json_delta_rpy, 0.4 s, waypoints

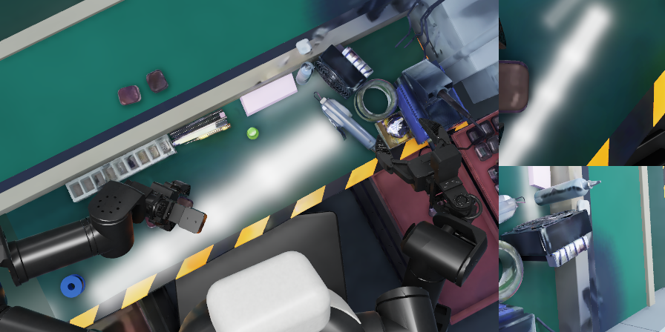R 377 -337 208, 78 22 -58, 27 -96 0, 92. L 248 176 42, -12 -22 -97, -87 49 0, 63. Camera 263 4 1422, 5 -1 -100, -11 -99 0

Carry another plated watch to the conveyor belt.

{"left": {"position": {"x": -0.7, "y": 0.1, "z": -21.8}, "rotation": {"roll": 0.2, "pitch": 0.2, "yaw": -0.3}, "grip": 0.69}}
